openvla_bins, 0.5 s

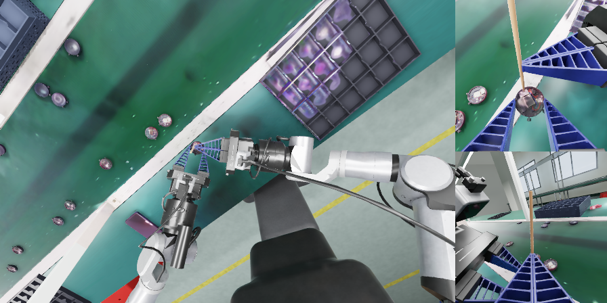R -82 -12 621, -99 -10 -8, 11 -98 -17, 2. L -93 -5 680, 21 -94 28, 96 25 11, 41. Camera 706, 0 42 -91

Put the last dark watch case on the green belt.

138 133 116 140 158 138 0 125 128 129 128 130 124 55
